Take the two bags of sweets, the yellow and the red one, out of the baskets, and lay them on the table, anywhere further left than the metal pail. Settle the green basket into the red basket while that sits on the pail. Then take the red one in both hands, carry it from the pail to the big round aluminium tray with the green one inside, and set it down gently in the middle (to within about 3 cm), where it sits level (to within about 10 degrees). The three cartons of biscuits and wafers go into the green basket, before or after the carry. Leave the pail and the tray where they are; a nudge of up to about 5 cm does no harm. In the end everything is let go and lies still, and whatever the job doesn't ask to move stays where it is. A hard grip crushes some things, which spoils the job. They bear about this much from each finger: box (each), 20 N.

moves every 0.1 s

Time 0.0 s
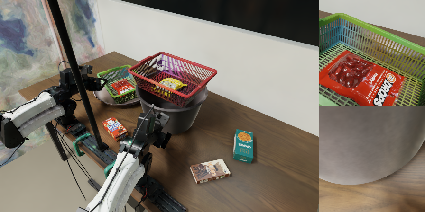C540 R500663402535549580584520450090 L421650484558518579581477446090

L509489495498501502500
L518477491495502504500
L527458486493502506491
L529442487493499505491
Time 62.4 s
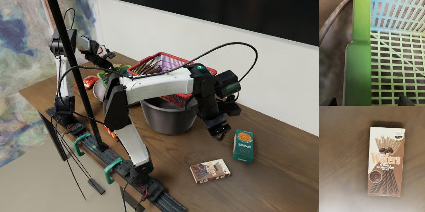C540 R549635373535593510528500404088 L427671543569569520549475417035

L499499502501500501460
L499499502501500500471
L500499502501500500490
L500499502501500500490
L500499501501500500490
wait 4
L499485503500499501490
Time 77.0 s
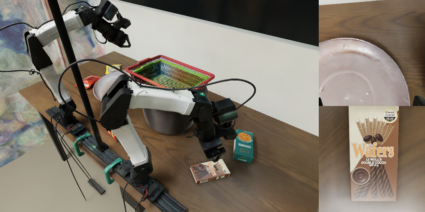C540 R547655366530595506523499403089 L457605496549570552572501430059

L501495501501505498500
L504497499501505498500
L505497498500504498500
L505497498500504498500
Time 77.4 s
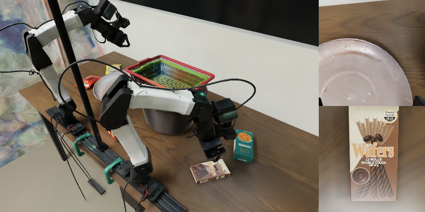C540 R547655366530595506523499403089 L456604496550570552571502429059

L505496499500504497500
L505496499500503497500
L504497499500503498500
L503498499
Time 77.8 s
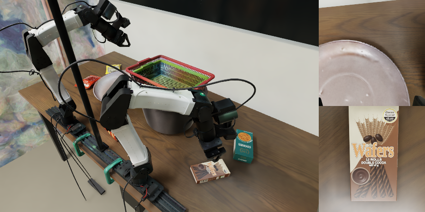C540 R547655366530595506523499403089 L457604496552569550569501428059

L502498499
L501498500
hold
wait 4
R503514501
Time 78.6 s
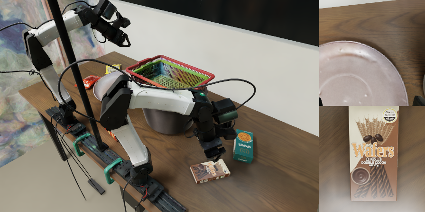C540 R548656366531595507523499403089 L457604495553569549568500427059

R507528502501500499500
R506540502
R504545502
R503544502500500503500
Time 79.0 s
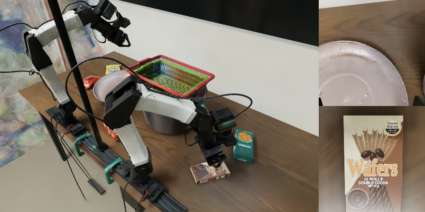C540 R552667366535593507523499403089 L457604495553569549568500427059

R501532501500500503500
R499527501500500503500
R501524502
R500525502500500503500
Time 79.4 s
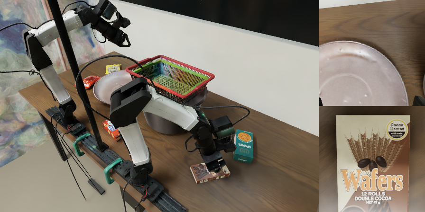C540 R553675366535593508523499403089 L457604495553569549568500427059

R498523501500500504500
R498519501500500503500
R499516502
R499515502
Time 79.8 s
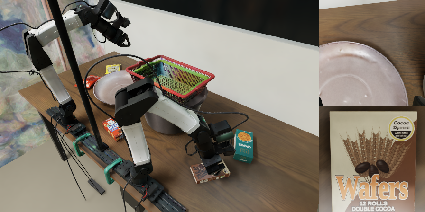C540 R553679367535593508523499403089 L457604495553569550568500427059

R499514502
R498514502
R498514502
R498511502
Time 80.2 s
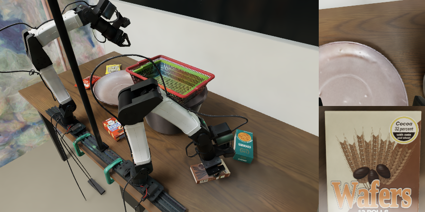C540 R554682367535593508523499403089 L457604495553569550568500427059

R497509501
R498506501
R497506502
R498506502
R497506502
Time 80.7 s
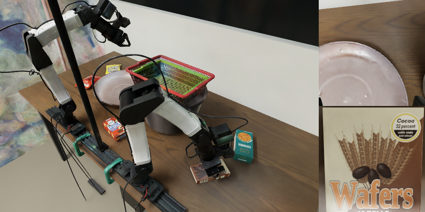C540 R553683366534594507523499403089 L457604495553569550568500427059

R498504501
R499502501
hold
hold
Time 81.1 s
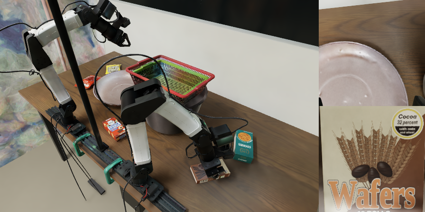C540 R553684366533594507522500403089 L457604495553569550568500427059

hold
hold
R500505500
R500508500
R499511500
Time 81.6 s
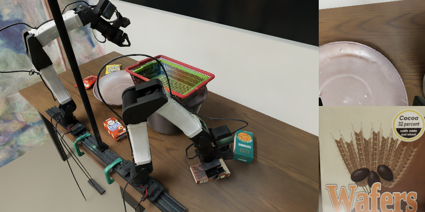C540 R553686367533594507522500403089 L457604495553569550568500427059

R498508500
R499507500
R499507500
R499508500
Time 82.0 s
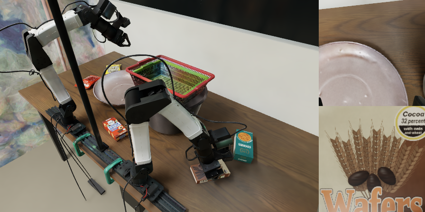C540 R553688366533594507522500403089 L457604495553569550568500427059

R498509500
R499506500
R499503500
hold
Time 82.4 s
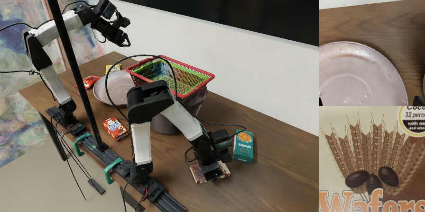C540 R553690366533594507522500402089 L457604495553569550568500427059

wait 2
R500500501500500500495
R500500501500500500495
R500500500500500500495
R500500500500500500495
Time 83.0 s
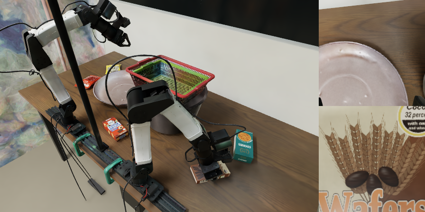C540 R553690366533594507522500402083 L457604495553569550568500427059

R500500500500500500495
R500500500500500500495
R500500501500500500495
R500500500500500500495
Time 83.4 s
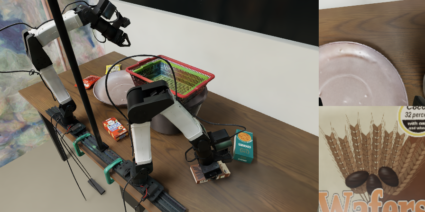C540 R553690366533594507522500402076 L457604495553569550568500427059

R500500500500500500495
R500500500500500500495
R500500500499500500495
hold
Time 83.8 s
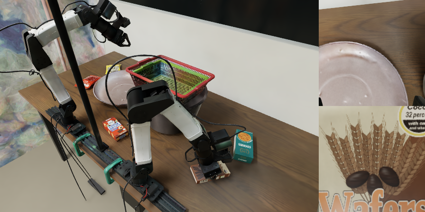C540 R553690366533594507522500402070 L457604495553569550568500427059

hold
hold
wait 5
R500485502501498500500
R500471504502495499500
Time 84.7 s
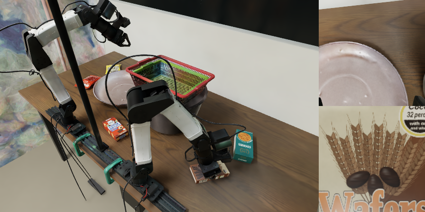C540 R551690366529595507522500403070 L457604495553569550568500427059

R505449511504492497500
R517429519506490492500
R523418526507489489500
R520418529507489490500
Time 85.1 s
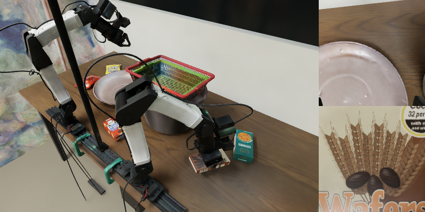C540 R551672371527596511529503404070 L457604495553569550568500427059

R516421528507490491500
R515422528507490491500
R514421527507490491500
R514420527507490491500
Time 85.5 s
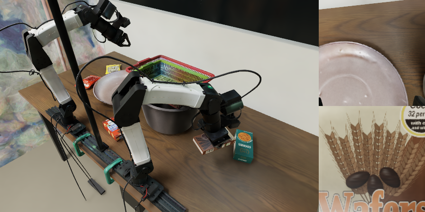C540 R553650378528594518538506408070 L457604495553569550568500427059

R513421526508490491500
R512425526508490492500
R508429529507489493500
R505429531507489493500
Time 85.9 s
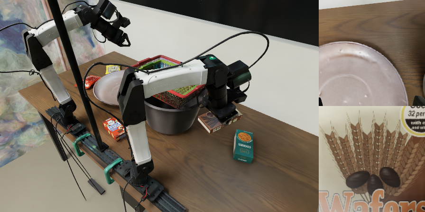C540 R556627386530592525546509412070 L457604495553569550568500427059

R499432537507489493500
R495435540507490492500
R490449541507492493500
R488461538506495494500
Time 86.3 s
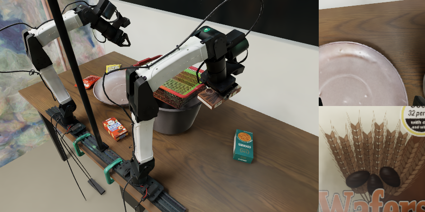C540 R554610400532589533557510419070 L457604495553569550568500427059

R486469535504497496500
R491478521503500497500
R491482520502501496500
R487483523501501496500
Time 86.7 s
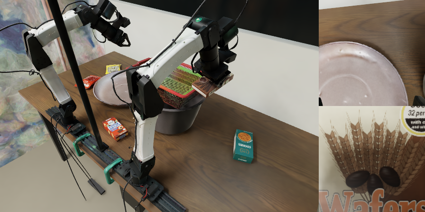C540 R549605410531588537561511422070 L457604495553569550568500427059

R483482531501500495500
R490485520502501496500
R489489518501502496500
R486491521500502496500
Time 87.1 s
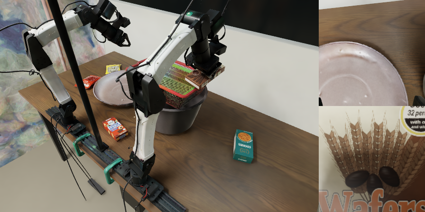C540 R543603421532587538565509424070 L457604495553569550568500427059

R480492529500500496500
R489493518500502496500
R489498515499503497500
R486502517498502497500
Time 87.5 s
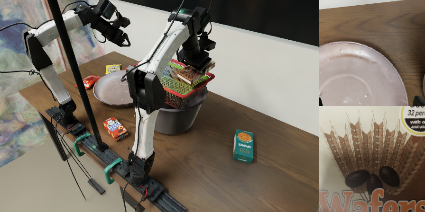C540 R536604430531588537567507426070 L457604495553569550568500427059

R480505524498500497500
R488503516499501497500
R491511511497501498500
R489520509495500499500
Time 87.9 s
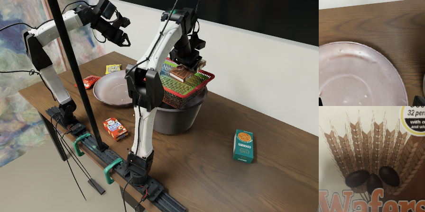C540 R529608437530589535570505428070 L457604495553569550568500427059

R483528512493498500500
R489517507496499500500
R492519502496499500500
R494526500496498501500
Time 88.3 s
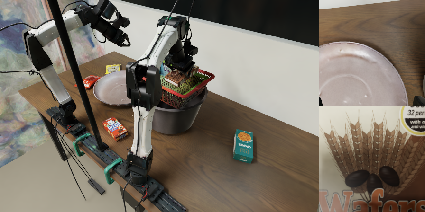C540 R524618441526592530572502431070 L457604495553569550568500427059

R490532499494497502500
R491517497497497501500
R494509496500497500500
R497508496
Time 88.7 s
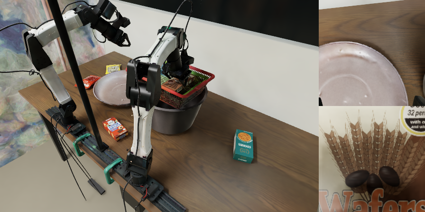C540 R522629442523594524574499433070 L457604495553569550568500427059

R497508495501497500500
R497505495
R497497496502497499500
R498496496503498499500
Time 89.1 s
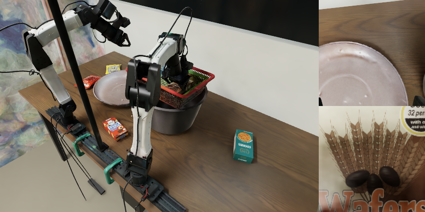C540 R521634441522595522574498433070 L457604495553569550568500427059

R498495497504498499500
R498497496503498499500
R498497496503498499500
R499496497503498499500
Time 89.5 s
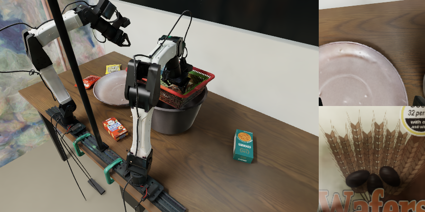C540 R521637441522595522575498433070 L457604495553569550568500427059

R499496497504498499500
R499494497503498499500
R499493496503498499500
R499492497503498499500
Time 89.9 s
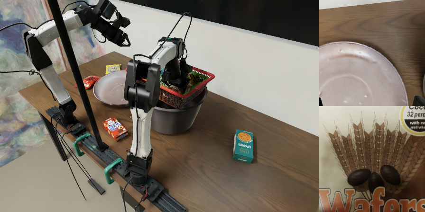C540 R521638441522595523575499433070 L457604495553569550568500427059

R499491497503498499500
R499490497503498499500
R499489497503498499500
R499490497503499499500
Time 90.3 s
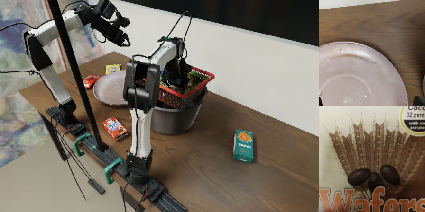C540 R521637441522595524575499434070 L457604495553569550568500427059

R500494498
R501498499
hold
hold
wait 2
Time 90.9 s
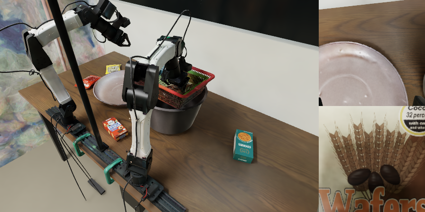C540 R520635440522594526576500435070 L457604495553569550568500427059

R500501500499500500516
R500501500499500500516
R501501500500500500509
hold
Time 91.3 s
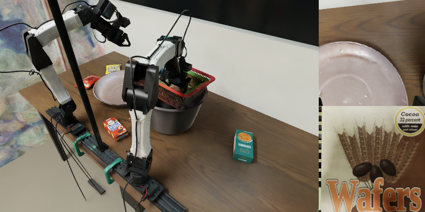C540 R520635440522594526576500435085 L457604495553569550568500427059

hold
hold
R499487500
R499473500
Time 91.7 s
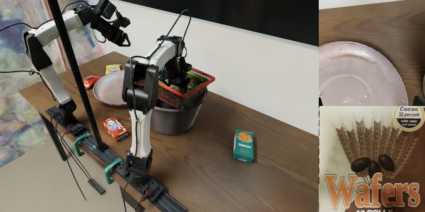C540 R520634439522595524576499435085 L457604495553569550568500427059

R497459503503495500500
R496455506506490500500
R481457500507483500500
R469458496508479501500
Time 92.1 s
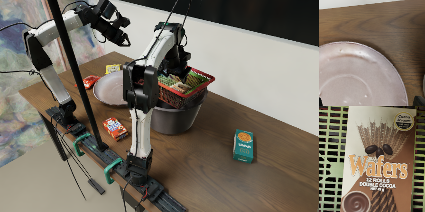C540 R517621438519594529582501442085 L457604495553569550568500427059

R462463490507480500500
R458460489509481499500
R458463488509483498500
R472473492507488499500
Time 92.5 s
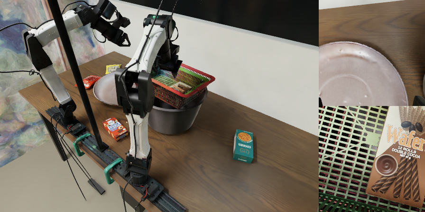C540 R505612434513592538591504459085 L457604495553569550568500427059

R472480490506489499500
R468483487505488498500
R460483482504486498500
R471489484502490499500
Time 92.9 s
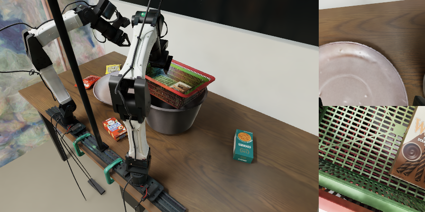C540 R495606430510589545596504471085 L457604495553569550568500427059

R472495485501490498500
R468502484499489497500
R462502480499487496500
R476499484500492497500
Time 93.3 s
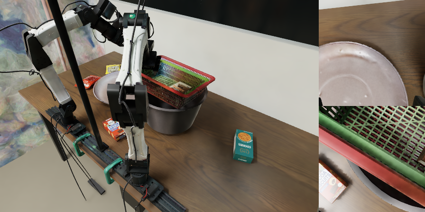C540 R483605425504589546599503487085 L458604495553569550568500427059

R479504485500492496500
R475512485498490496500
R471514486498489496500
R473519491498487496500
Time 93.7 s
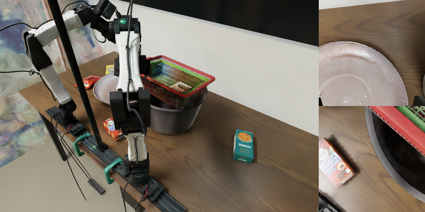C540 R473609420499589545600500502085 L458604495553569550568500427059

R475524494498486496500
R481524496497488497500
R482527498497487497500
R482531500497485498500
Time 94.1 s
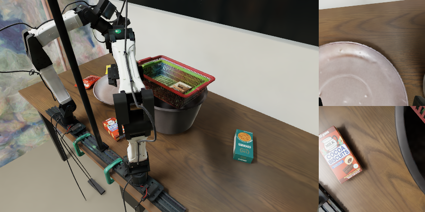C540 R466618420495590542599498515085 L458604495553569550568500427059

R482530499496484499500
R482533500496483499500
R480534502497482500500
R480536501497481501500
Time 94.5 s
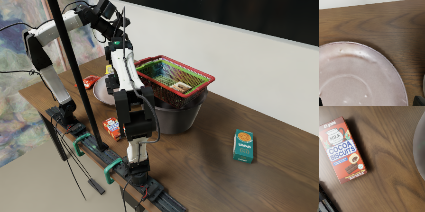C540 R461629422490592538595497530085 L458604495553569550568500427059

R479536500497481501500
R479537500498481501500
R479536499498481501500
R485526497497486501500
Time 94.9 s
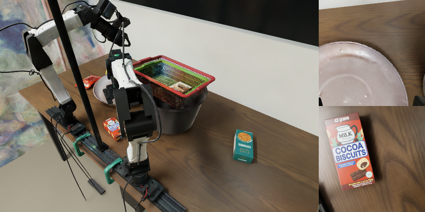C540 R456641423484592535589498546085 L458604495553569550568500427059

R486521497497487501500
R485520500498489502500
R485522499498489501500
R487521497497491501500
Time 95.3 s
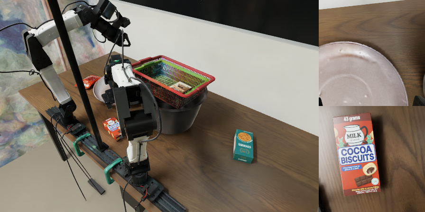C540 R453647423479592534584499554085 L458604495553569550568500427059

R489517497497492501500
R490514498497493501500
R490513498498494501500
R491513498498494501500
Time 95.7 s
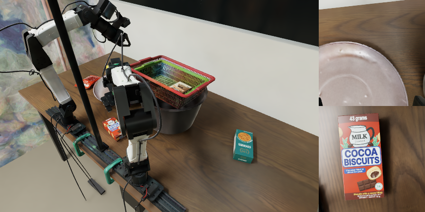C540 R451650423477592532581499559085 L458604495553569550568500427059

R491513498498494500500
R492513498497495500500
R493510498497496500500
R494508498497497501500
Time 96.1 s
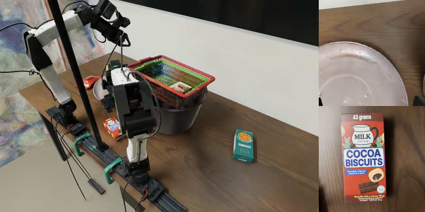C540 R450652424476592531579499561085 L457604495553569550568500427059

R495505498498497501500
R495505498498498501500
R495505498
R496505498
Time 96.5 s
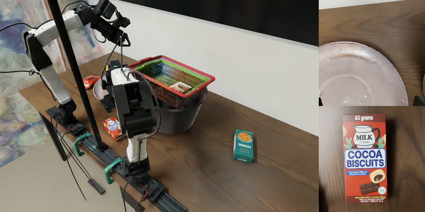C540 R450653423476592531578500562085 L457604495553569550568500427059

R496504498
R498503499
R498501499
hold
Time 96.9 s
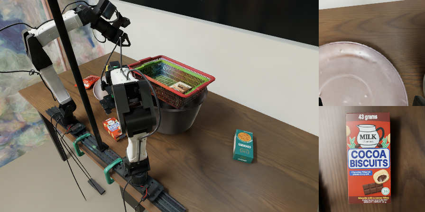C540 R449653423475592529578501563085 L457604495553569550568500427059

hold
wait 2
R497513503502500501500
R494527505503500502500
R492538503502500502500
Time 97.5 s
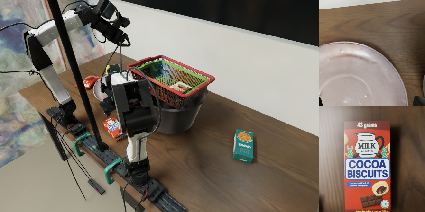C540 R447659425473590533577499564085 L458604495553569550568500427059

R492541502501500502500
R492538502501501502500
R496526500
R497521499499502501500
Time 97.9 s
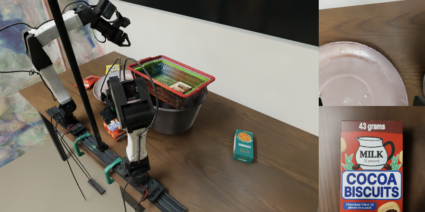C540 R445670426471589535576499565085 L458604495553569550568500427059

R497518502501502502500
R497519501
R499517499
R498513500500501501500
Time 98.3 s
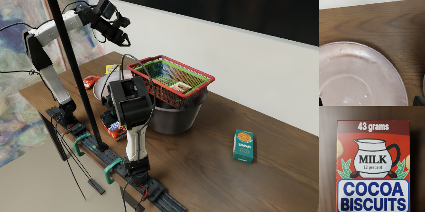C540 R444676427470588537576499565085 L458604495553569550568500427059

R499510501
R499509500
R499509500
R498509501500501501500
